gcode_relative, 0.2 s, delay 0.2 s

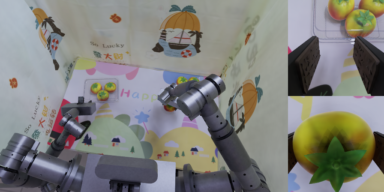R 409 -169 75, 10 -5 -99, -35 -94 1, 72. L 353 306 134, 59 1 -81, 10 -99 7, 36. Camera -35 -39 1180, 40 2 -91, 9 -100 1

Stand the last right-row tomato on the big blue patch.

T1 G91 G1 X49.1 Y1.2 Z7.0 A1.0 B-5.9 C-7.9 S60.2
T2 G91 G1 X0.0 Y0.0 Z0.0 A0.0 B0.0 C0.0 S36.2
